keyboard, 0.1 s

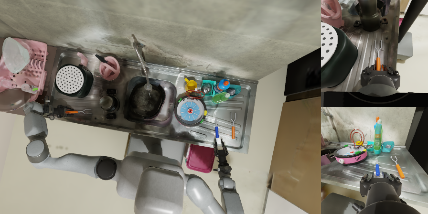R 406 1445 -111, -2 50 87, 100 0 3, 38. L -646 1474 89, 47 88 1, 3 0 -100, 33. Camera 1490, 0 100 9, 100 0 0

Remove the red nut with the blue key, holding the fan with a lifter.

R> f5 w10 x4
